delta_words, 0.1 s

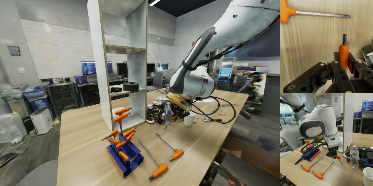R 232 338 554, -17 97 20, -56 -26 79, 19. Camera 501, 0 28 96, 100 1 0

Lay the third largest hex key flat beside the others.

R right 35 down 38 near 37 tipnear 3 tipright 4 close 19
